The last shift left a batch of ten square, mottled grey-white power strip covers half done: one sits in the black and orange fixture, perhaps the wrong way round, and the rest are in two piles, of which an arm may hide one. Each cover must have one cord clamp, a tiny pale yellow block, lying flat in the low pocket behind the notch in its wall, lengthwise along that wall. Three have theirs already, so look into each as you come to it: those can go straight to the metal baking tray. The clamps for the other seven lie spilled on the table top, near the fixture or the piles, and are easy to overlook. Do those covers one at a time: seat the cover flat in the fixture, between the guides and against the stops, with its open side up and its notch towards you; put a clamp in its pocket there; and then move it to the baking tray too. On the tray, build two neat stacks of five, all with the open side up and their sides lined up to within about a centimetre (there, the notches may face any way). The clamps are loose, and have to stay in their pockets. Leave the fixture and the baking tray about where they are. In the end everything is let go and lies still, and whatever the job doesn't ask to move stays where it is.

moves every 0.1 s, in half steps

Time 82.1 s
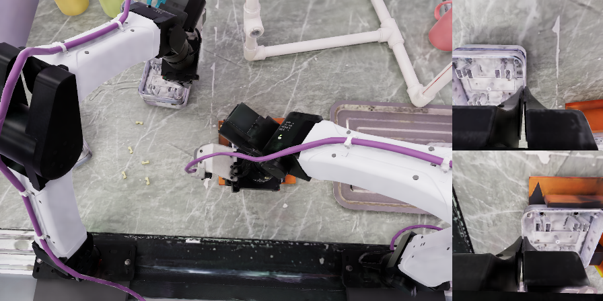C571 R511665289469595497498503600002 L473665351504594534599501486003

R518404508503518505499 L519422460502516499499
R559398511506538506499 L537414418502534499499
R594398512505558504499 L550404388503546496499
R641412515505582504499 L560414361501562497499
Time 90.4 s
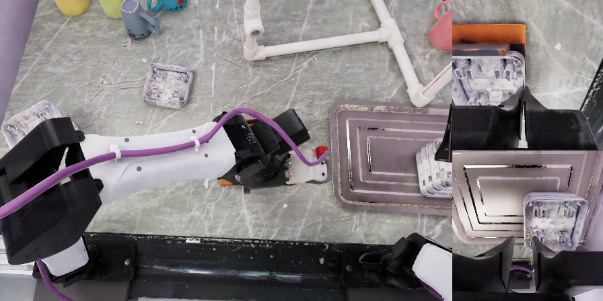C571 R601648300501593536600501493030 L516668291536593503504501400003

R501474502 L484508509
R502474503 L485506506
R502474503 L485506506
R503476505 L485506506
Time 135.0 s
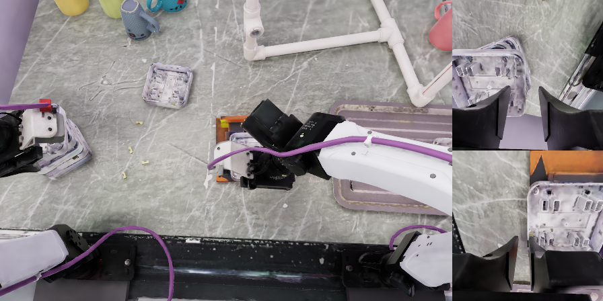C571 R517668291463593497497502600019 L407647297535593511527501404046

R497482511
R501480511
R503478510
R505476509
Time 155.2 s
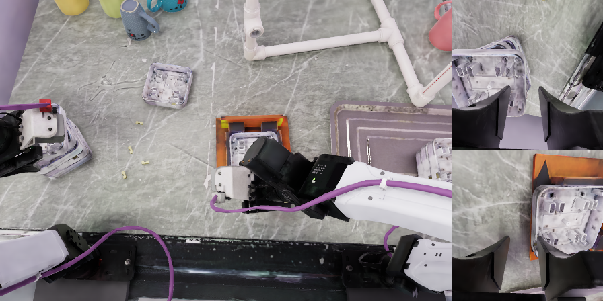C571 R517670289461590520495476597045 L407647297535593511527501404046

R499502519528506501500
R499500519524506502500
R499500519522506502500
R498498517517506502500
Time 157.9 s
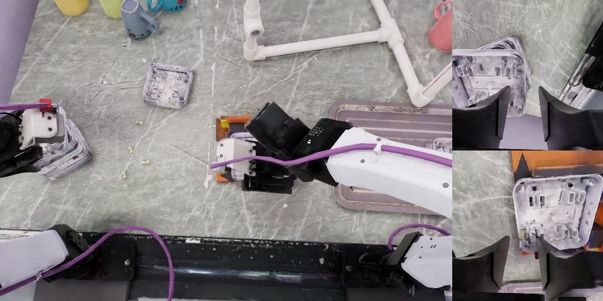C571 R518667294463593506502495600046 L407647297535593511527501404046

R492474482469490501500
R492474482479490503500
R490474487486492503500
R489474492493492504500
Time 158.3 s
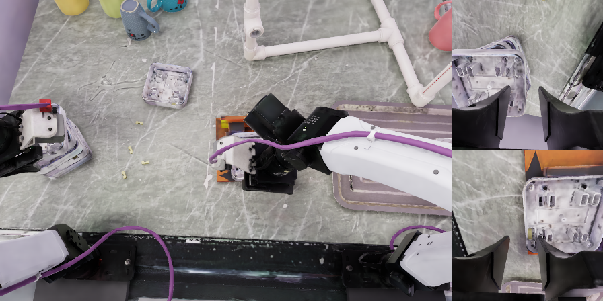C571 R518667291464593496500505600046 L407647297535593511527501404046

R488474500496494505500
R486474503498494505500
R486474503498494505500
R486478503498496505500
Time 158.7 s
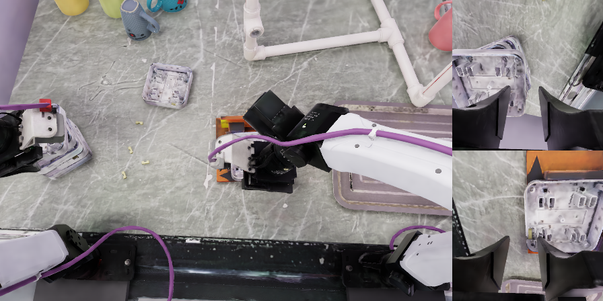C571 R517665292463593494498505600046 L407647297535593511527501404046

R493486499
R501494497
hold
hold
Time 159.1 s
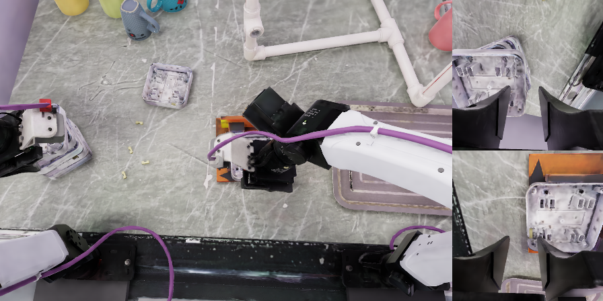C571 R517664291463592493497507600046 L407647297535593511527501404046

hold
hold
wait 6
R498500501503500501472
R498502501503500501472
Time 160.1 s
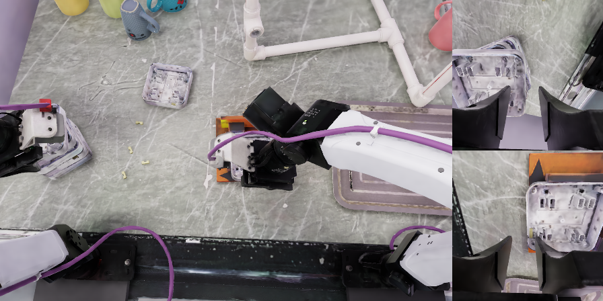C571 R517664291463592492497507600029 L407647297535593511527501404046

R498506501503500501480
R499510503
R499514498
R500520496
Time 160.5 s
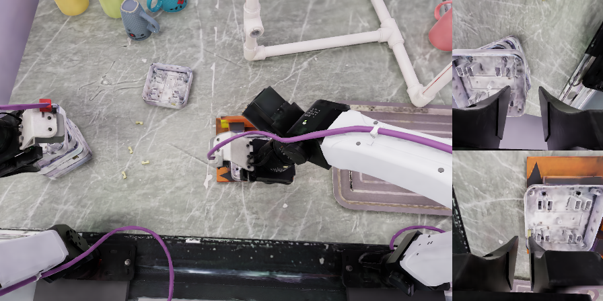C571 R516664292461592494497506600018 L407647297535593511527501404046

R503524494
R507528492
R510532490
R512532489497500495500
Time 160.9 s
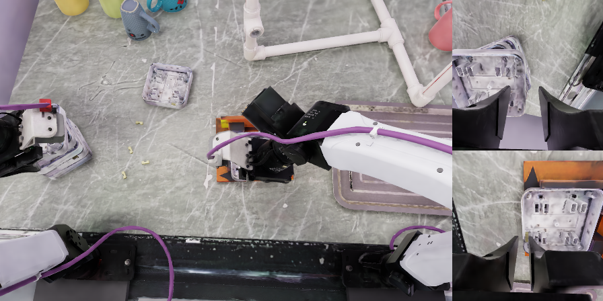C571 R515664293460591495497504600018 L407647297535593511527501404046

R512532489496500493500
R511532487496500493500
R513532486496500493500
R513532486493500492500
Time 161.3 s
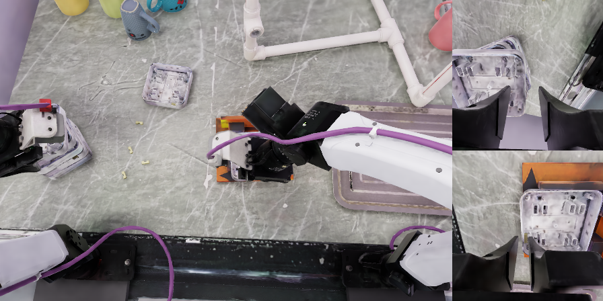C571 R515665293459591496497503600018 L407647297535593511527501404046

R515530485493500492500
R515530485493500492500
R515528485496500493500
R513524486496500493500
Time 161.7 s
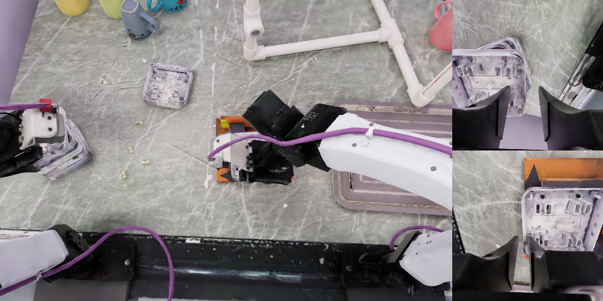C571 R516667292461592494497505600018 L407647297535593511527501404046

R509516491
R501506497
hold
hold
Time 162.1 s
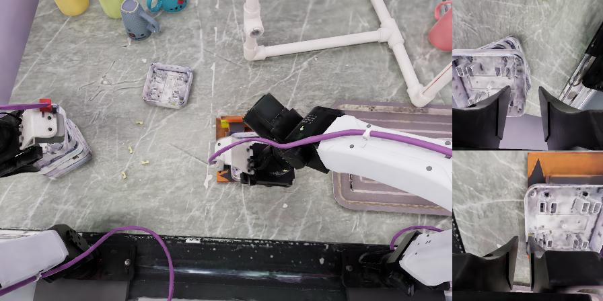C571 R517668291462592494497506600018 L407647297535593511527501404046

hold
hold
hold
R500502500498500501530
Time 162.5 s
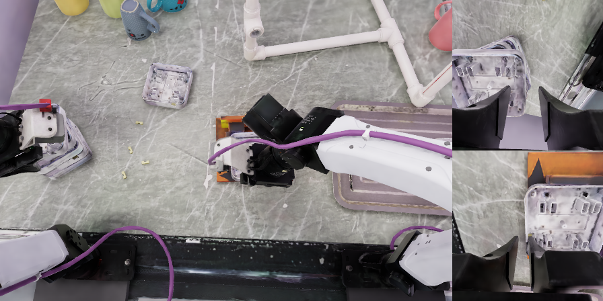C571 R517668291462592493497506600022 L407647297535593511527501404046

R500502500498500501530
R500502504500500500522
R498504522509500500500
R498504524510502501500
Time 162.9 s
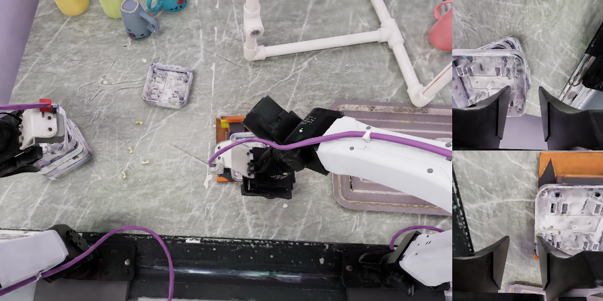C571 R517668288462592489497510599047 L407647297535593511527501404046

R498504524510502501500
R497504523509500500500
R498504522509500500500
R499504523509500500500
R498504522510500501500
R498504522510500501500
R498504522509500500500
R498504522509500500500
R499504523509500500500
R498504522509500500500
R497504523510500501500
R498504522509500500500
R498502522509500500500
R499500523509500500500
R499498523509500500500
R499498523509500500500
R498496524509500500500
R498494524509500500500
R498494524509500500500
R498492524509500500500
R498494524509500500500
R498494524509500500500
R498494524509500500500
R498494524509500500500
R498492524509500500500
R498494524509500500500
R498494524509500500500
R498494524507500501500
R498494522507500501500
R495494516508500502500
R496494514506500503500
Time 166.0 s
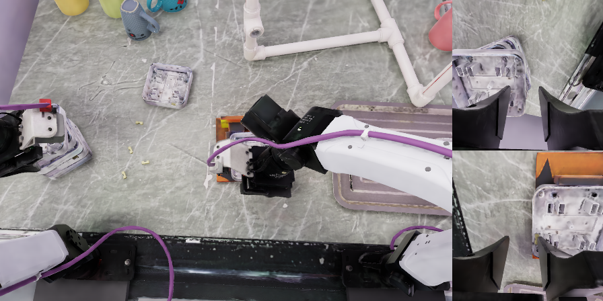C571 R517668289463592490496509599047 L407647297535593511527501404046

R496494514506500503500
R496494514506500503500
R496494514506500503500
R495494512506500503500
R497494511505500502500
R495494512506500503500
R495494512505500502500
R495494512505500502500
R495494512505500502500
R496494514505502502467
R500494516505502502467
R498494508502502503476
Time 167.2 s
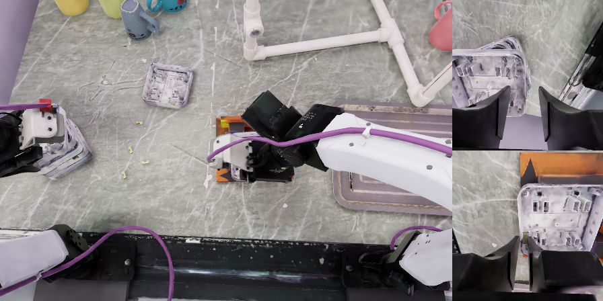C571 R517667294463593497497502600015 L407647297535593511527501404046

R500498484490500503500
R500500475488500502500
R501502472488500502500
R501504472488500502500
R501508472488500502500
R501510472488500502500
R501512472488500502500
R501512472488500502500
R501512472488500502500
R501512472488500502500
R501512472488500502500
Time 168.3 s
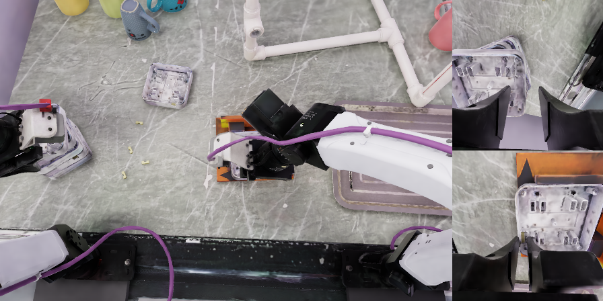C571 R517667295463593498497501600015 L407647297535593511527501404046

R501512472488500502500
R502510474488500500500
R507508476487500498500
R509506479489502497500
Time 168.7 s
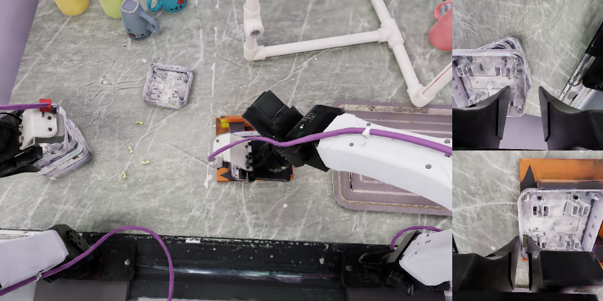C571 R515668294460592496496503600015 L407647297535593511527501404046

R512506484491502496500
R513506486494502494500
R510504490494502494500
R510504490494500494500
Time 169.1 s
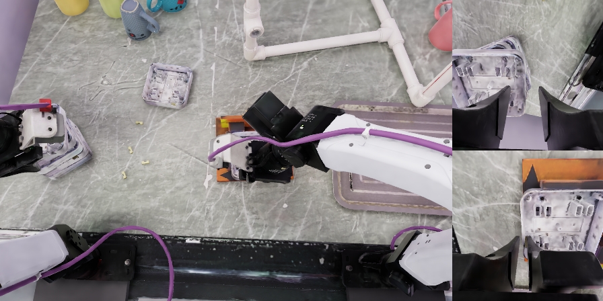C571 R515668293460592495497504600015 L407647297535593511527501404046

R511504491496502493500
R511502491497500495500
R510502492
R509502495
R509502495
R509502495
R507502496
R507502496
R507502496
R507502496
R507502496
R507502496
R507502496
R507502496
R507502496
R507496492
R508490486
R510488485
R511486482
R506490485
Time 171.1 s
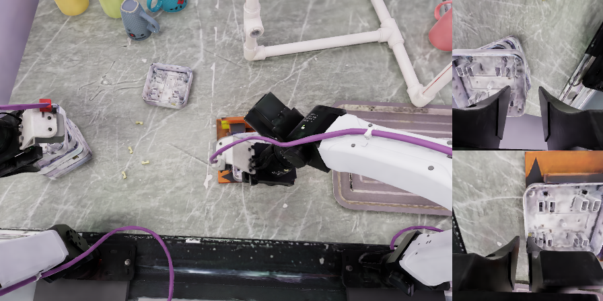C571 R518668291463593493498506600015 L407647297535593511527501404046

R494494497
R491498500
R491500505
R490500503
R490500503
R490500503
R490500503
R490500503
R490500503
R490500503
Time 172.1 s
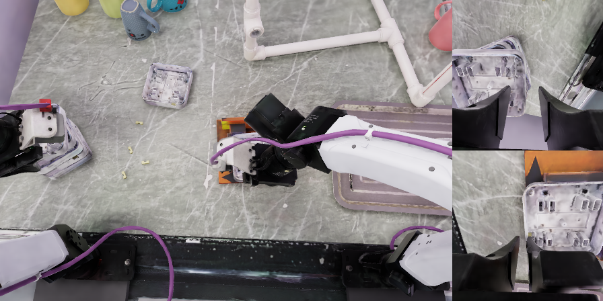C571 R518668291463593494498506600015 L407647297535593511527501404046

R490500503
R490498503
R490498503
R492498502
R494498501
R494500501
R494500501
R494498501
R494498501
R494498501
R494498501
R494498501
R494498501
R494498501
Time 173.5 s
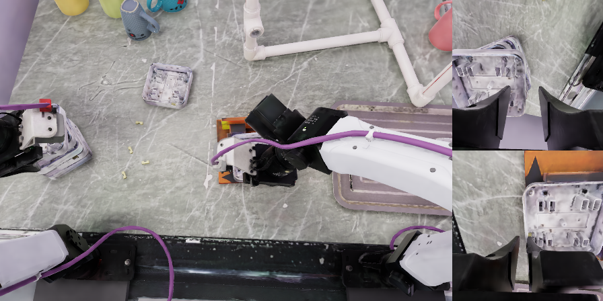C571 R518668291463593494498506600015 L407647297535593511527501404046

R494500501499500503528
R494500501499500503528
R493500508501500502521
R493502524508500502500
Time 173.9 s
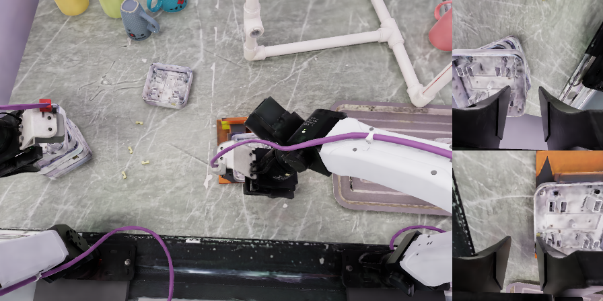C571 R518668288463592490498510599041 L407647297535593511527501404046

R492502527511500503500
R492502527511500503500
R492502527511500503500
R492502527511500503500
R492502527511500503500
R492502527511500503500
R492502527511500503500
R492502527511500503500
R492504527511500503500
R492502527511500503500
R492502527511500503500
R492502527511500503500
R492504527511500503500
R492502527511500503500
R492502527511500503500
R492490539511500503500
R493478552511500503500
R493468552511500503500
R490462551511498503500
R489462545513498502500
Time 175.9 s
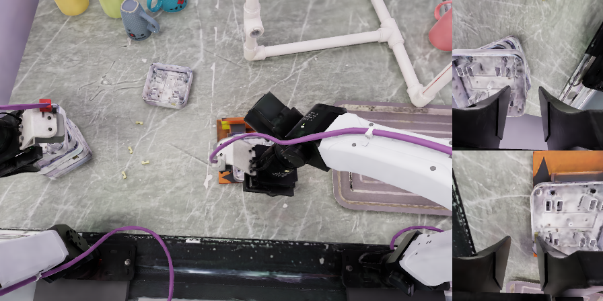C571 R518667289464592489498511599042 L407647297535593511527501404046

R487466535514496504500
R490472531513496502500
R492474534514498504500
R490474535514498504500
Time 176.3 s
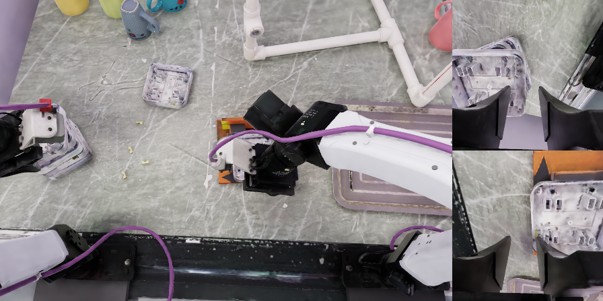C571 R518666289464593488498512599042 L407647297535593511527501404046

R489474538515498506500
R487474539515498506500
R487474539515498506500
R488476536514498504500
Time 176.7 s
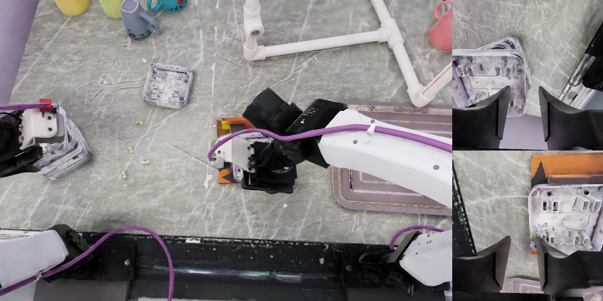C571 R517664290463592490497510599042 L407647297535593511527501404046

R492482527511498503500
R501492518507500501500
R505498509
R504500503
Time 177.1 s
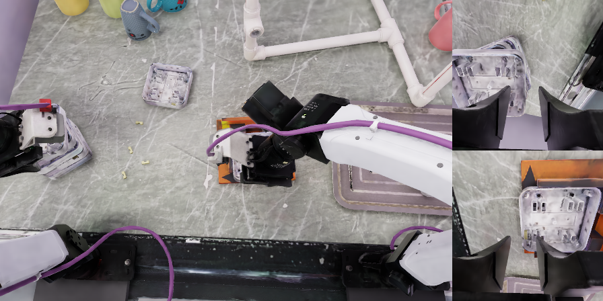C571 R516663293463592493496506600042 L407647297535593511527501404046

hold
hold
hold
R498498497501500497492
R496498497501500493492
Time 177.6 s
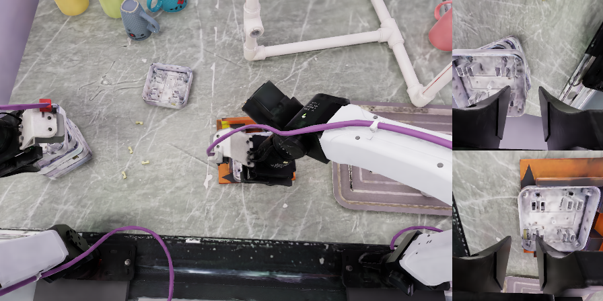C571 R517663294463593493497506600038 L407647297535593511527501404046

R494498497502500483494
R487498498502500474500
R484504493501498461500
R491516489500502450500
